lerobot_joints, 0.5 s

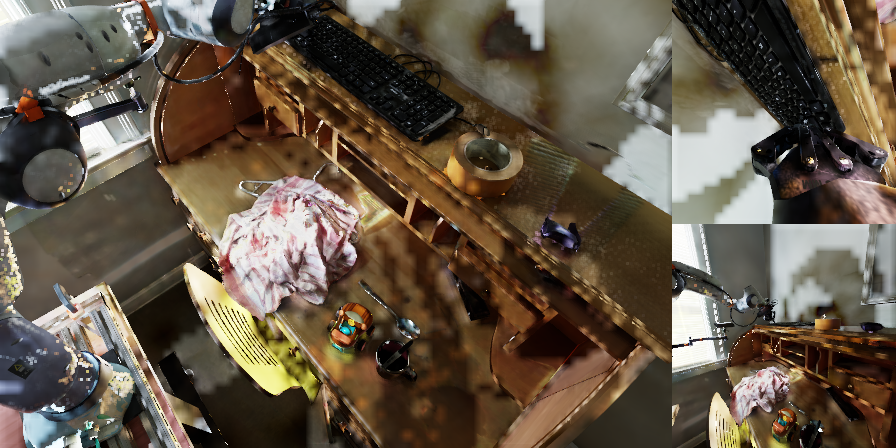R joints 27 24 -8 -79 -6 146 -33, 798 277 456, 67 13 -73, -64 59 -49, 0. Camera 293 -465 978, 35 44 -83, 79 -62 0
{"j1.pos": 27.0, "j2.pos": 24.3, "j3.pos": -8.4, "j4.pos": -78.8, "j5.pos": -6.2, "j6.pos": 146.2, "j7.pos": -32.6, "grip.pos": 0}

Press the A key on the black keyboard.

{"j1.pos": 27.4, "j2.pos": 25.8, "j3.pos": -9.1, "j4.pos": -76.4, "j5.pos": -7.0, "j6.pos": 146.9, "j7.pos": -30.7, "grip.pos": 0}
